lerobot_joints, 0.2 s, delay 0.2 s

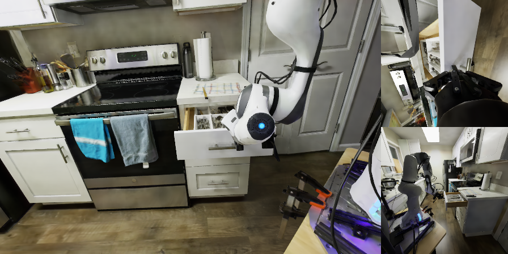R joints 17 17 2 -149 -109 129 76, 472 9 -90, 60 -57 -56, -39 40 -83, 0. Camera 59 607 321, 69 -58 -44, -67 -74 -7
{"j1.pos": 16.5, "j2.pos": 16.6, "j3.pos": 2.4, "j4.pos": -148.7, "j5.pos": -109.2, "j6.pos": 129.4, "j7.pos": 76.5, "grip.pos": 0}

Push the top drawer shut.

{"j1.pos": 11.0, "j2.pos": 21.8, "j3.pos": -1.9, "j4.pos": -140.4, "j5.pos": -116.1, "j6.pos": 135.2, "j7.pos": 73.0, "grip.pos": 0}
